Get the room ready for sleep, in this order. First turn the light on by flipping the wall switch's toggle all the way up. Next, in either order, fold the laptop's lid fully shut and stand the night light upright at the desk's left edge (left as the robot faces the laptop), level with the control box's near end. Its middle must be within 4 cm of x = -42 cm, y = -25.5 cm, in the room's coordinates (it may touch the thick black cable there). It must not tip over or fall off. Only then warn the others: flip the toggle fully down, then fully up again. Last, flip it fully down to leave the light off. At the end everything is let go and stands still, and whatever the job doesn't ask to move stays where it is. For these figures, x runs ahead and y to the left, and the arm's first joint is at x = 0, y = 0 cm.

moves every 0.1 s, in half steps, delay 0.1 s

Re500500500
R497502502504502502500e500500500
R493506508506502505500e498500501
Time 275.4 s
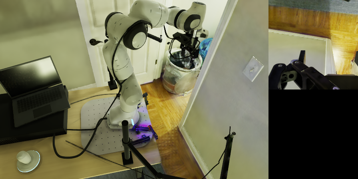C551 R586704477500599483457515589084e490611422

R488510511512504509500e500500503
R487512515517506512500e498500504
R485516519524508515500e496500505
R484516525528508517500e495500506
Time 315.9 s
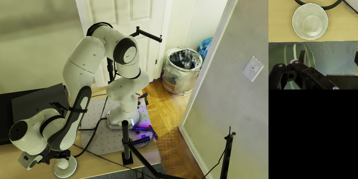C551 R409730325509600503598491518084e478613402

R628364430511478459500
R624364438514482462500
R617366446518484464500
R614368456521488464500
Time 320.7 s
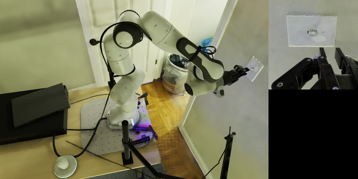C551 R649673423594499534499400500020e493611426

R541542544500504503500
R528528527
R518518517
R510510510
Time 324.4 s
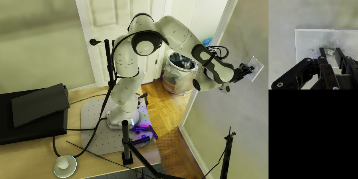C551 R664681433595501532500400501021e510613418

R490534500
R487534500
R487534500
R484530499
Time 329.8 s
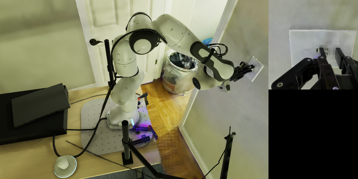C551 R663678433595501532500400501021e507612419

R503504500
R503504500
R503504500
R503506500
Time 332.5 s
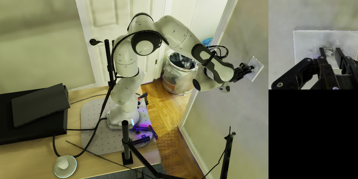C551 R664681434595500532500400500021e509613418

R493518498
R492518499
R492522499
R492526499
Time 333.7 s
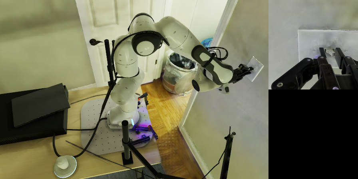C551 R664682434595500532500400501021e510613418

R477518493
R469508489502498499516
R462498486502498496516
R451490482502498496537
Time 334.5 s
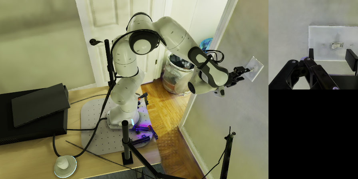C551 R659687431595502530502400502057e507612419

R454482492505494496519
R465486497505494496510
R473488498503494498500
R476490498503494498500
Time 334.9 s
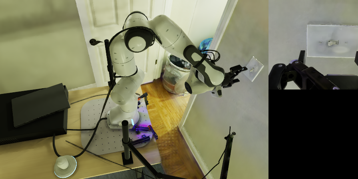C551 R654686430595502530501400502085e503612421

R476490498504494499500
R479490499504496499500
R484492499
R490494500
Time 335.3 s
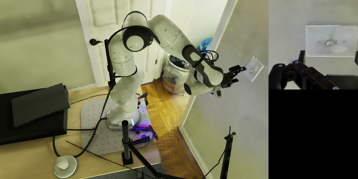C551 R653685429595501532501400501085e501611422

R496498501
hold
R504502499
R506502501
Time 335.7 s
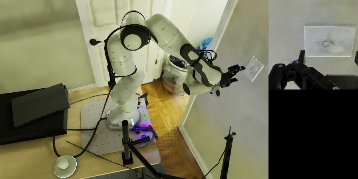C551 R651684430595500532500400500085e499611423

R506502501
R506502501
R506502501
R506502501
R506502501
R506502501
R506502501
R506502501
R506502501
R504500499
R504500499
hold
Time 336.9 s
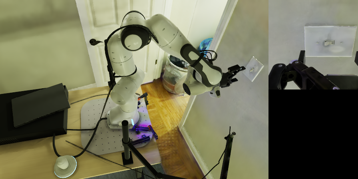C551 R651684430595500532501400500085e500611423

hold
hold
hold
hold
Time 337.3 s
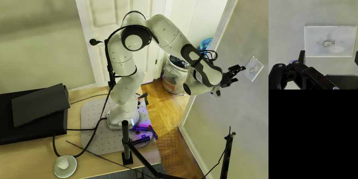C551 R652684430595500533500400499085e500611423

done
